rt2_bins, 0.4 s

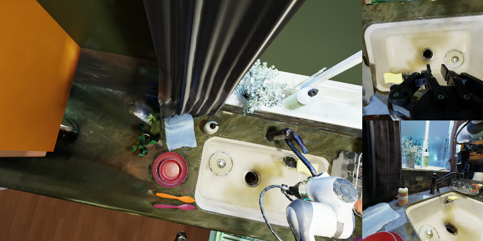R 397 66 242, -17 -2 -99, 2 100 -3, 30. Camera 435 559 1249, 15 4 -99, 25 -97 0

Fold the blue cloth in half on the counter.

0 152 214 115 132 103 153 174
